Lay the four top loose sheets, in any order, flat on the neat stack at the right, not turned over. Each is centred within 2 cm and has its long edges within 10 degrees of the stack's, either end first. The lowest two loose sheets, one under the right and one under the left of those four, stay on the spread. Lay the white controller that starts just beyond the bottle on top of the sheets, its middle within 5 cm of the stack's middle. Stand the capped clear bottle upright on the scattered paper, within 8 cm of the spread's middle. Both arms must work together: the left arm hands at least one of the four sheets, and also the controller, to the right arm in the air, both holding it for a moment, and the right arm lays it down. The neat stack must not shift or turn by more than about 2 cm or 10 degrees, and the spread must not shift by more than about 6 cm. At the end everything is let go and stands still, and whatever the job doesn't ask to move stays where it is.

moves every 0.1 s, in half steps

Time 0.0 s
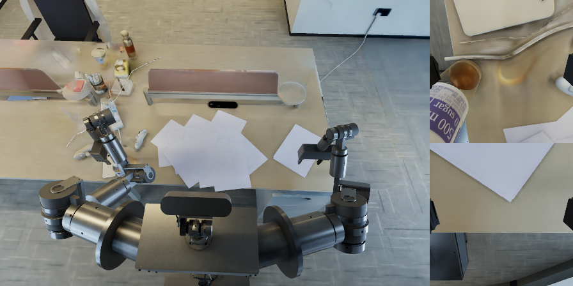C560 R629806397500600501600500496096e655791352 L362804409498600498505502600096e400789373

L502502506502506502500e502504496
L509510526506526510500e507512482
L525520551511550519500e516522461
L551530568513570525500e521530443
L586538578515586527500e524534429
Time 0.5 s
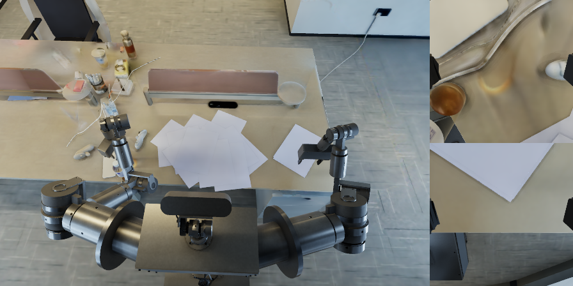C560 R629806397500600501600500496096e655791352 L370809422484598513547496588096e403794364

L628544578515598525500e528534418
L670550566515604521500e528532413
L702552542517604517500e527528407
L721552511515600511500e527522407
L719550483512590505500e524516415
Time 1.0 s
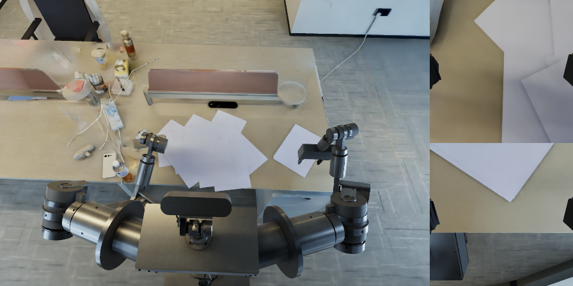C560 R629806397500600501600500496096e655791352 L420822434496591541599500511096e410801342

L694540464512574501500e518512425
L650528458508554500500e513506443
L591516469504532500500e508502468
L533506486502512500500e503500486
L506502498
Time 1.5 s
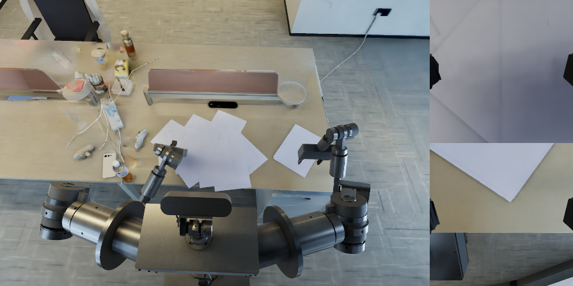C560 R629806397500600501600500496096e655791352 L447827428511588545597500477096e413803331

hold
hold
hold
L500498500500500500460
L500496500500500500460
L500498500500500500460e479506515
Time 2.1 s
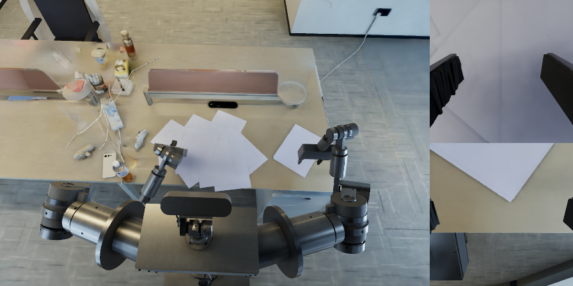C560 R629806397500600501600500496096e655791352 L448827428511588545597500477051e413803331

L500500500500500500468e479506515
L498500502500500500485
L500498500500500500495
hold
hold
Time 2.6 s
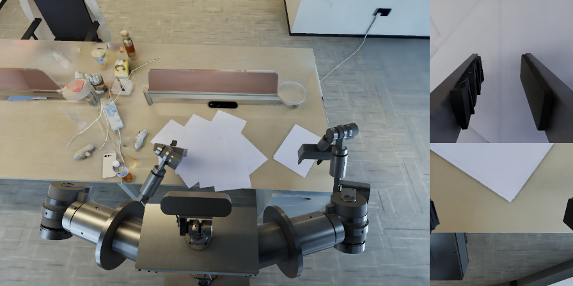C560 R629806397500600501600500496096e655791352 L447827428511588545597500476029e410803332

hold
hold
hold
L500520500e494504492
L500554502e483512479
L500562498e481512477
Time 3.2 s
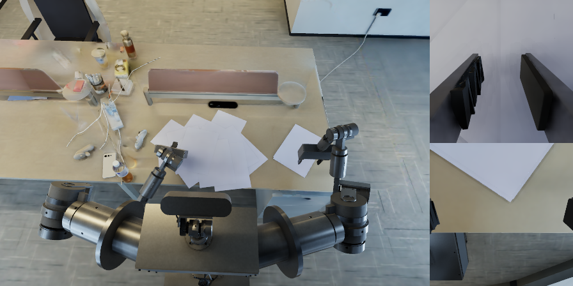C560 R629806397500600501600500496096e655791352 L448833428511588546597500476028e409805331

L498532496e489506489
L498508498
hold
hold
hold
L500500500500500500472
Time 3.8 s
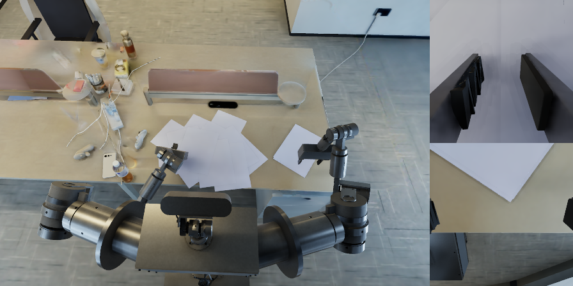C560 R629806397500600501600500496096e655791352 L448836428511588545597500476018e407805329

L500500500500500500472
L500500500500500500492
L500500500500500500492
L500500500500500500492
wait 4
L506496502500504500492e500498506
L527486511498516500492e505494524
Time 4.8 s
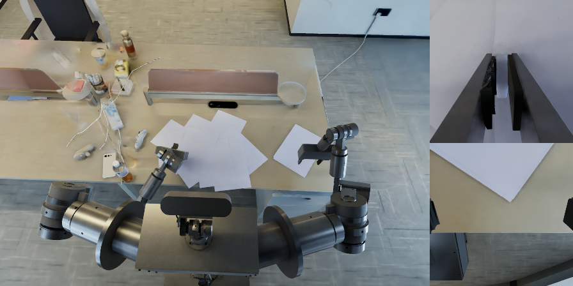C560 R629806397500600501600500496096e655791352 L449835428512589545596500473008e408805331

L551472519498530500492e510484548
L569456527500542500492e513476565
L584442532502552502492e518466579
L590428532504560504492e521456591
L589416528504566504492e519446599
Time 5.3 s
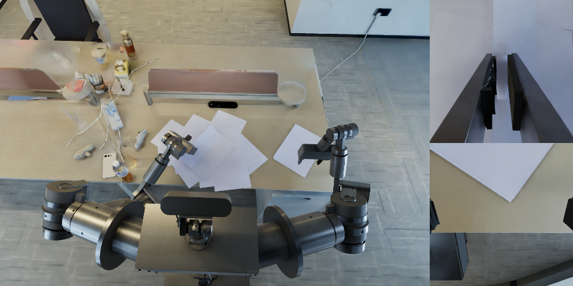C560 R629806397500600501600500496096e655791352 L468824434528589536577501436008e411798348

L585406524506568504492e517438599
L577400518508568502492e515432595
L565400513510566501492e512428587
L550402507512562501492e510428580
L540410502512556501492e507432568
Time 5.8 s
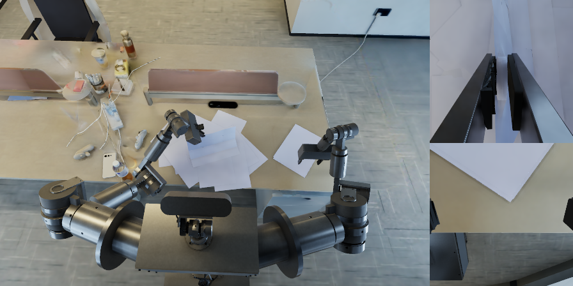C560 R629806397500600501600500496096e655791352 L488796436545588517518509402008e415779373

L530422500510546501492e505438554
L518442499506532502492e504452540
L508466500504518500492e501472522
L504486500502506500492e500490508
hold
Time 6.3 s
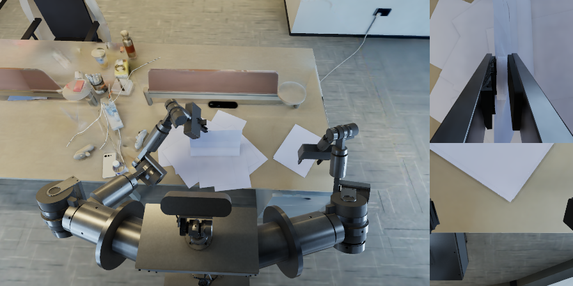C560 R629806397500600501600500496096e653790353 L492786436547588511498514401008e416770381

hold
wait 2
R473492513502490504500e479500517
R398466549509466514500e423494560
R318422581517440521500e357472605
R268376588527422521500e316440627
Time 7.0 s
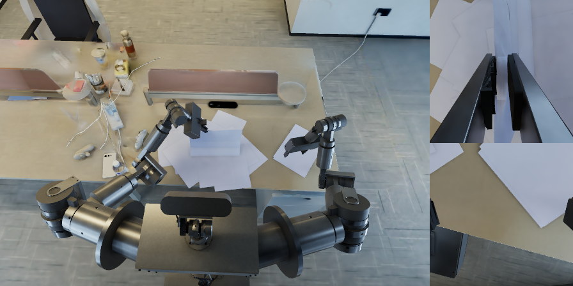C560 R609798406491599506597508522096e639788364 L492786436547588511498514401008e416770381

R261346572533416514500e310410618
R298348544530426506500e336400590
R373394518522454503500e394426551
R450456505510482501500e459470516
R490492501
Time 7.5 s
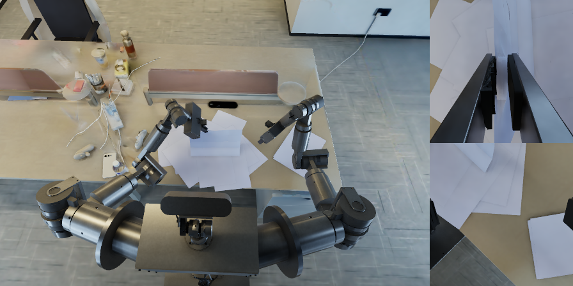C560 R567769417477596519572504569096e605770383 L492786436547588511498514401008e416770381

hold
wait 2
R492500504500498502500e496500500
R469500516502488504500e482500499
R439502531504476506500e466498496
R414504540506468510500e450498493
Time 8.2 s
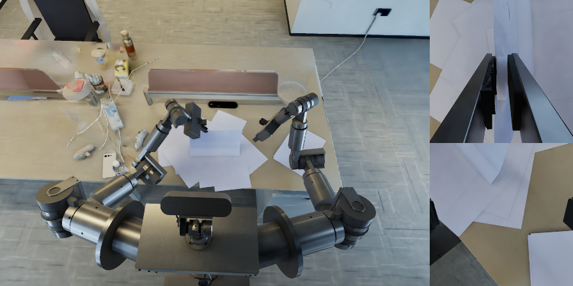C560 R557769422471594518562504578096e599770382 L492786436547588511498514401008e416770381

R394506545511460511500e439498489
R380512546513456511500e433496485
R372518540512456509500e429494482
R368524535514456507500e429492480
R373526526516456507500e433492477
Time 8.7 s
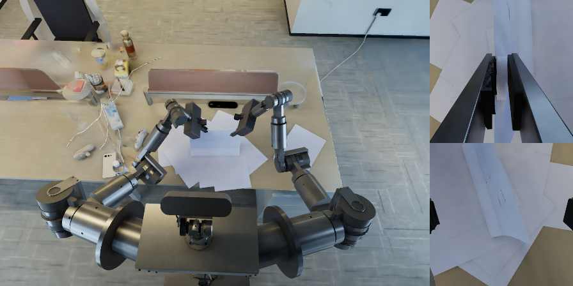C560 R528773433457589516529497596096e583769379 L492786436547588511498514401008e416770381

R385526516516460505500e439492477
R400526509514468503500e449492479
R424522504510476503500e461494484
R456512498506486502500e477496489
R484504497e492498496
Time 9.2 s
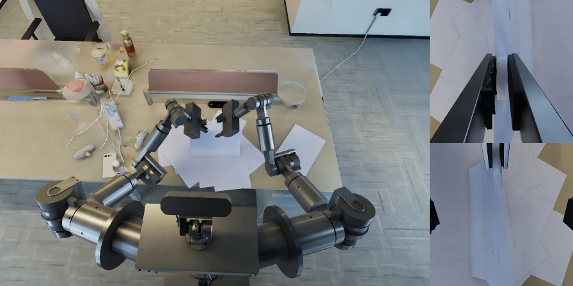C560 R505778436450586514503486599096e572767374 L492786436547588511498514401008e416770381

hold
hold
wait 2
R490518501e498504496
R470552502e493518482
R468560500e491520480
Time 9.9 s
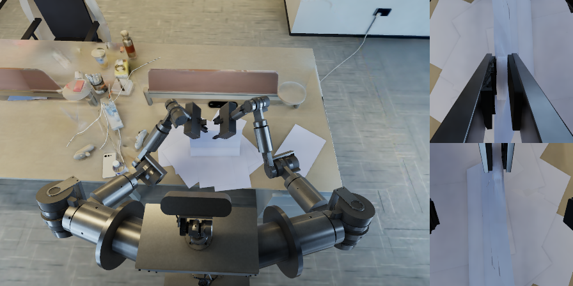C560 R501785436450586514503485599096e571769372 L492786436547588511498514401008e416770381

R484530497e496508490
R496506498
hold
hold
hold
R500488500500500500460 L500488500
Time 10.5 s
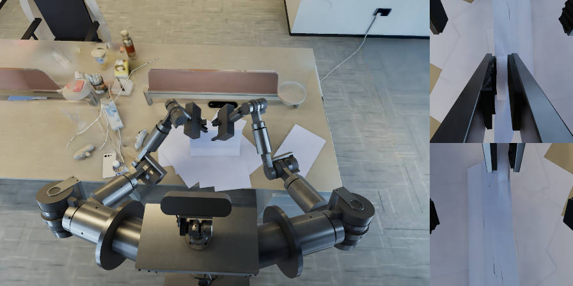C560 R500787436450586514503486599084e570770371 L492786436547588511498514401008e416770381

R500476500498500500460 L500476500
R500472500500500500460 L500472502
R500470500500500500460 L500470502e489480521
R500476502500500500460 L500476500e483484523
R500476502500500500472 L496478504
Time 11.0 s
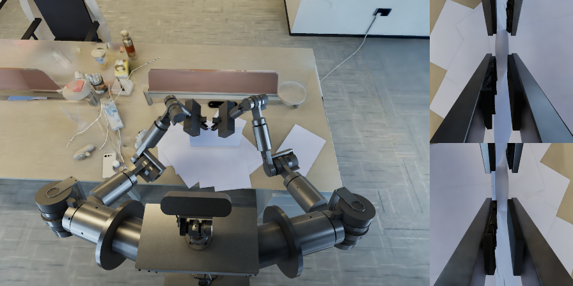C560 R500780436450586513503486599008e569766373 L492779436547588511498513401008e415765385

R500474500500500500492 L498474502
R500472500500500500492 L500472502
R500472500500500500492 L500472502
R500476500e486486499 L500476500e487482519
R500488500e488492497 L500488500e485490515
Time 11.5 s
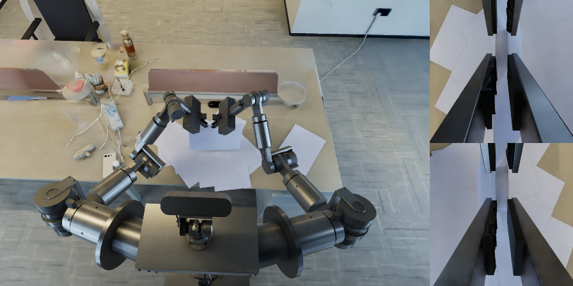C560 R500774436451586513503486599008e567762375 L492772436547588511498513401008e414761388

L496498504
L498500502
hold
hold
hold
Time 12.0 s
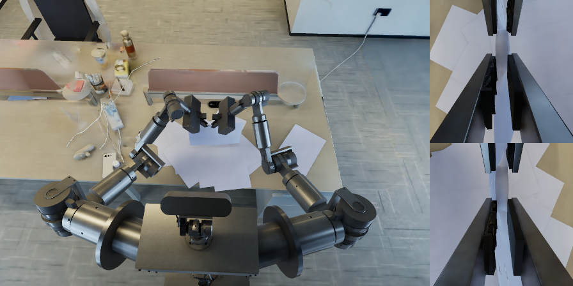C560 R500774436450586513503486599008e567762374 L492772436547588511498514401008e414761388

L500498500500500500540
L500498500500500500540
L500498500500500500540
L500500500500500500537
L500500500500500500523
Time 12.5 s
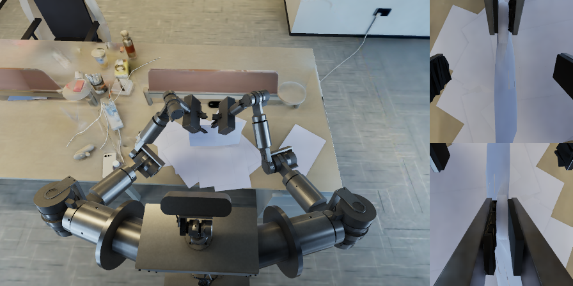C560 R500774436450586513503486599008e567762374 L492772436547588511498514401082e414761388

L500500500500500500505
hold
hold
hold
hold
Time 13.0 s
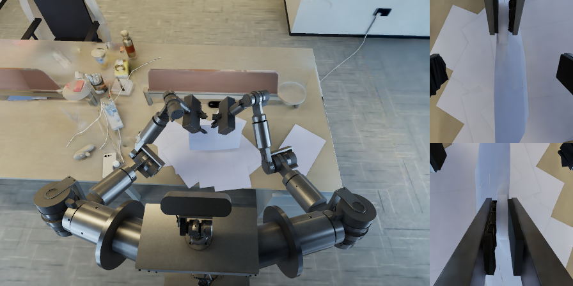C560 R500774436450586513503486599008e567762374 L492772436547588511498514401085e414761388

hold
R527546527500506502492e516528491
R586638568500518502492e547580472
R605662567498520498492e554588465
R559588527498510498492e529544481
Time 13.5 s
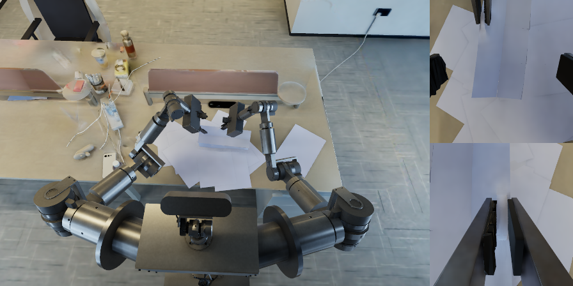C560 R514796447452586519513486598008e574774370 L492772436547588511498514401085e414761388

R514520503
hold
hold
hold
hold
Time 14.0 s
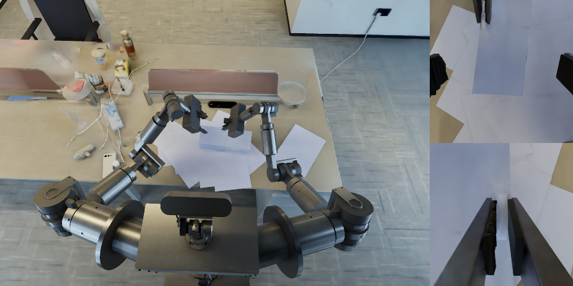C560 R515797447452586519513486598008e575775369 L492772436547588511498514401085e414761388

hold
R504500504500504500492e500498500
R519496515500514498492e498500500
R540492530498528498492e498500498
R560488541498542500492e498502496
R583484548500554500492e496506492
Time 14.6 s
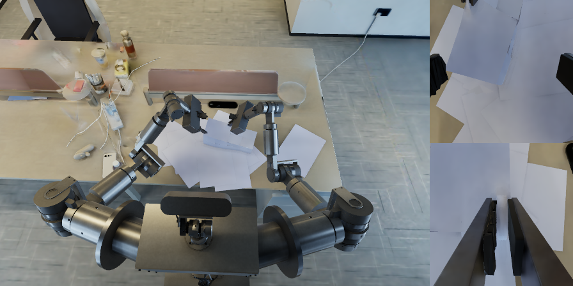C560 R526795455459586530539487591008e575776369 L492772436547588511498514401085e414761388

R605484551498564500492e496506490
R625484550498574504492e496504492
R644486543498582506492e496508490
R662490528498586506492e496506490
R671494513498588508492e496506490
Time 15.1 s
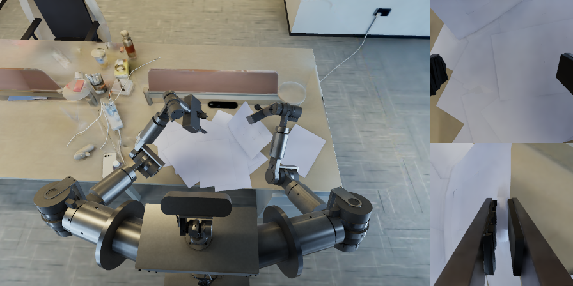C560 R565792465487586550592491539008e574777366 L492772436547588511498514401085e414761388

R676500495499588510492e498506490
R675504477499586510492e498506490
R668508462500582508492e498506490
R652510450500576506492e498506490
R629512443500568506492e498506492
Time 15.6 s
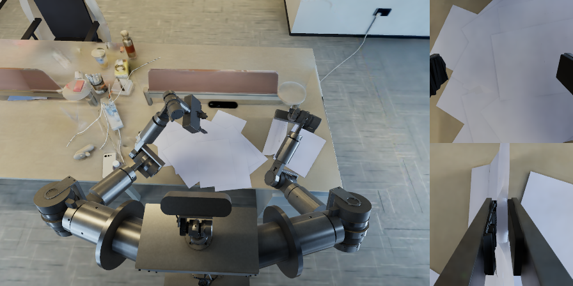C560 R610793456520586546593498463008e573779364 L492772436547588511498514401085e414761388

R603512447500554504492e498504494
R576510458500538502492e500504496
R543506474500522502492e500502498
R513502489500508500492e500500498
hold
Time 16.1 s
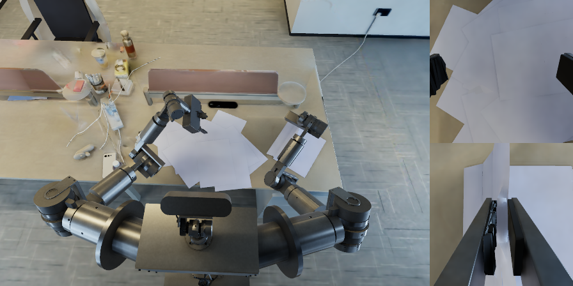C560 R624795449530587540581500441008e573780363 L492772436547588511498514401085e414761388

hold
hold
hold
R512520495500500502492e504508492
R539568478500496506492e511530471
R578618450498494506492e519554449
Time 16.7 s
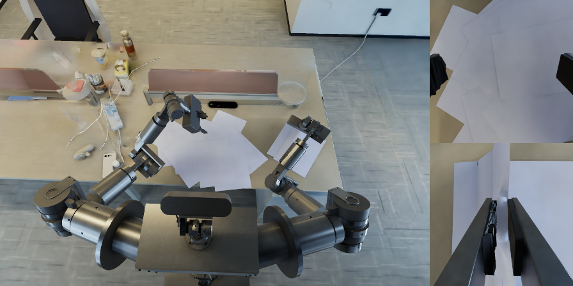C560 R630804446527587541582502443008e574784358 L492772436547588511498514401085e414761388

R612644420e527566431
R631640399500504500492e530566424
R625612396500508496492e527554431
R586568422498506494492e518534455
R534526466e507512482
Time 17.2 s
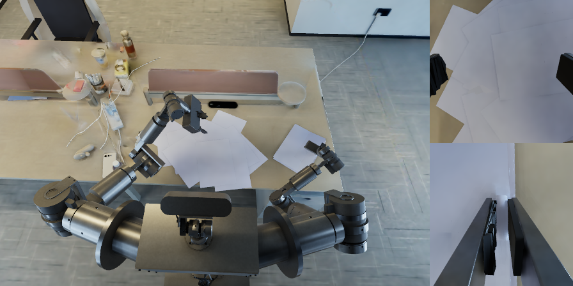C560 R657831425529587540581500441008e580797344 L492772436547588511498514401085e414761388

R506504494
hold
hold
hold
hold
R500498500500500500520
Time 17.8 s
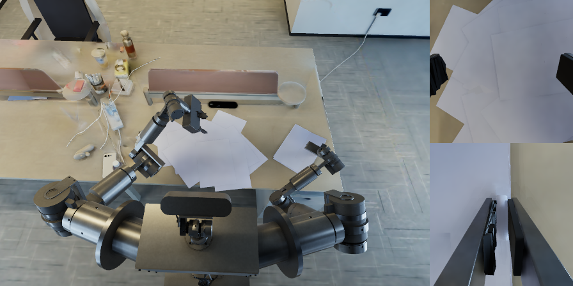C560 R657831424529587540581500441014e580797343 L492772436547588511498514401085e414761388

R500498500500500500520
R500500500500500500508
hold
hold
hold
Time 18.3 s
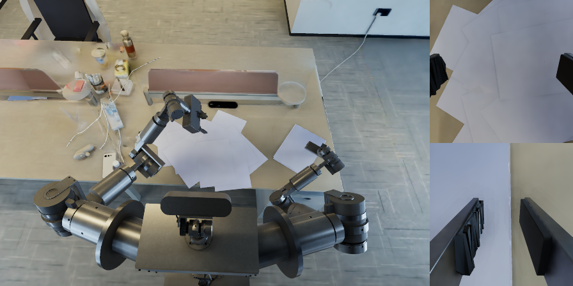C560 R657831424529587540581500441027e580797343 L492772436547588511498514401085e414761388

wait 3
L496498504e494498504
L485496519502494502500e479494515
L470494536504484504500e457486528
L452496548504478506500e436480539
L437502557504474508500e418474546
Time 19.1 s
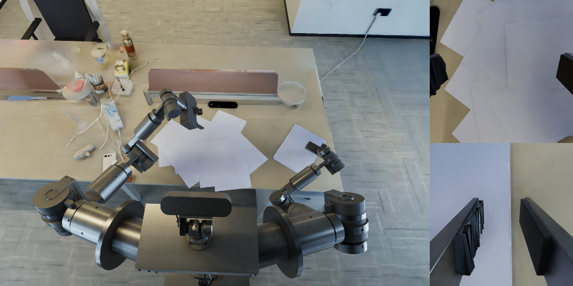C560 R657831424529587540581500441027e580797343 L485771444542589519510516402085e402757395

L419510564502468508500e402466549
L401526565501462510500e386462548
L383544562495456512500e378456540
L363560555491452512500e371452532
L344574546487448513500e365452521
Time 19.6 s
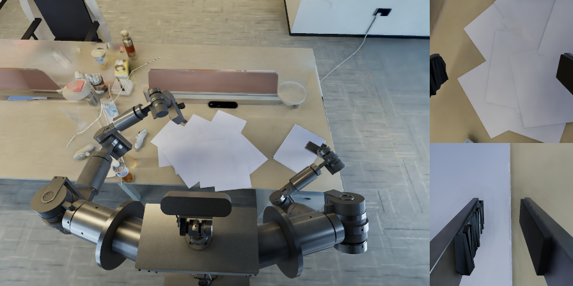C560 R657831424529587540581500441027e580797343 L455783459524593527546513412085e372746405

L328590535481444513500e366454509
L317596519479440511500e370458497
L312598501476438509500e373462486
L317596483474438507500e385468480
L332588470474442507500e399474475
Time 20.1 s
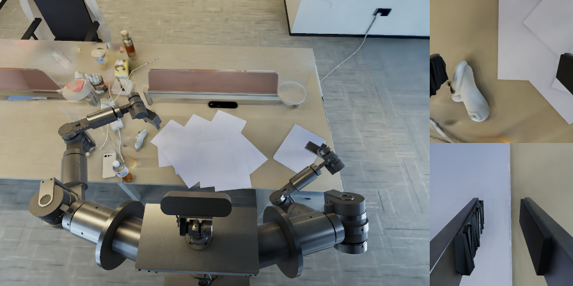C560 R657831424529587540581500441027e580797343 L412806460506599514583503445085e341737404

L354578461478448505500e414480472
L382562460482454503500e429486474
L412544466486466503500e451490478
L451526480492480502500e473496487
L482510493496492500500e490498497
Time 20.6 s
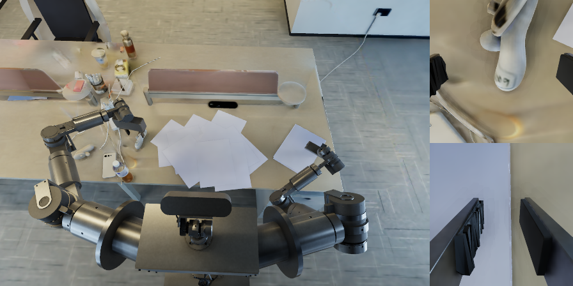C560 R657831424529587540581500441027e580797343 L385821451500600500598500478085e325733398

L496502498
hold
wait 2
R486498507500496500500e498500498
R447498527500490504500e490498495
R394498549500482506500e478496491
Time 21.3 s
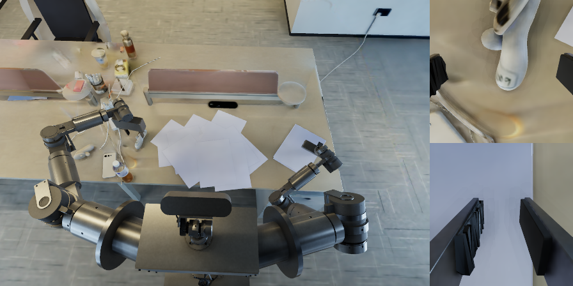C560 R649831428526587542584502445027e578796343 L384822451500600499598500479085e325733398

R345494562498472508500e467492488
R301492562497466510500e461490484
R270490552496462508500e457490478
R251488531494458506500e453490474
R244488505492458504500e453488474
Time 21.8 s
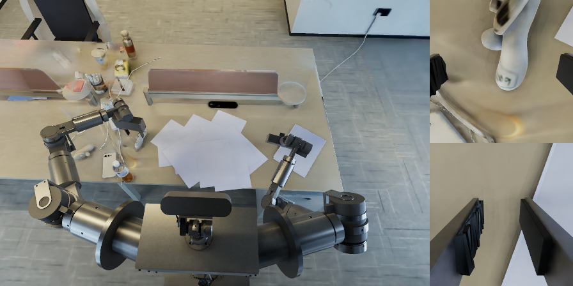C560 R591829440504590543597507476028e568794338 L384822451500600499598500479085e325733398

R251488482492460500500e455488474
R268490460492462498500e459488474
R295492444492464494500e463488476
R329494439494470492500e469488480
R367496443496476492500e475490481
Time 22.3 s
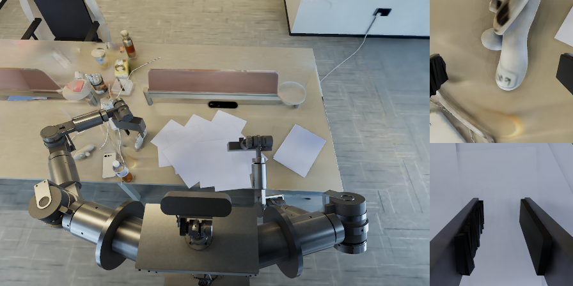C560 R536827428495593535600502507028e558791331 L384822451500600499598500479085e325733398

R406498453496482494500e481492487
R447498473498490496500e490496493
R482498491e496498498
hold
hold
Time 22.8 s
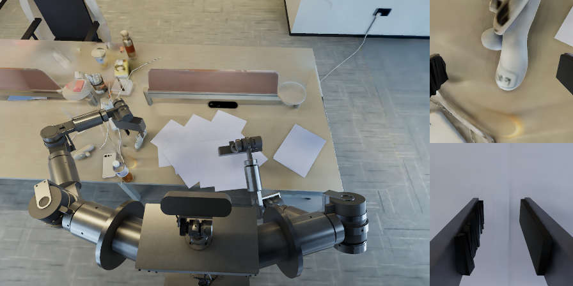C560 R526827423495594534599500514028e556790330 L384822451500600499598500479085e325733398

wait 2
R502518500e506506494
R506552498500502500500e515518483
R510560496e517520481
R506532496e507510490
R502508498
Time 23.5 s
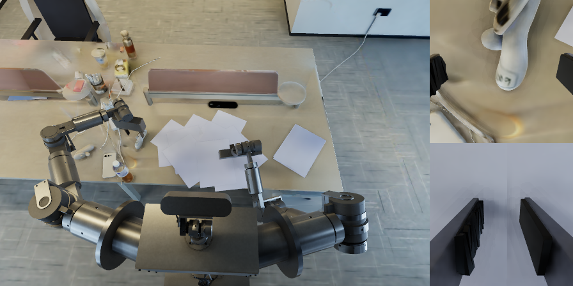C560 R527836423496594534599500513028e558793327 L384822451500600499598500479085e325733398

hold
hold
hold
R500500500500500500472
R500500500500500500472
R500500500500500500492
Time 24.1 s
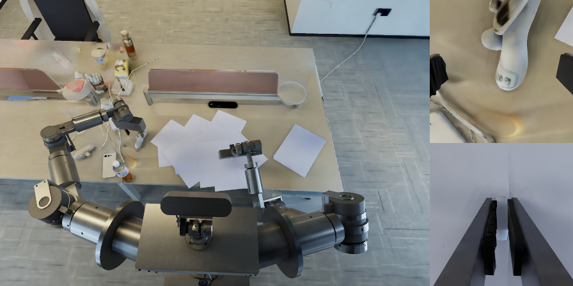C560 R527836422496594534599500513008e559793329 L384822451500600499598500479085e325733398

R500500500500500500492
R500500500500500500492
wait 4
R545488528500510498492e509498522
R665452592501534490492e538492580
R796398643503560488492e573476645
R699424592504540494492e551480598
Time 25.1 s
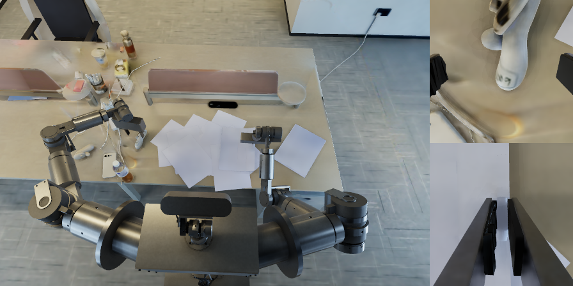C560 R562825439510594533599494488008e566791343 L384822451500600499598500479085e325733398

R720402571504548498492e563464607
R814354564502572504492e600436649
R698398536504546506492e567454597
R647420509504536508492e555456567
R636428497502536510492e553458561
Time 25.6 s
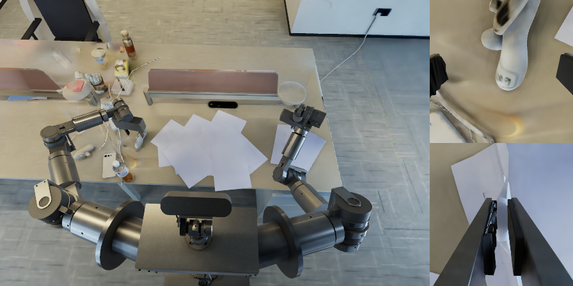C560 R619798450520594528583498445008e584779369 L384822451500600499598500479085e325733398

R568460501502518506492e530476533
R512492499
hold
hold
hold
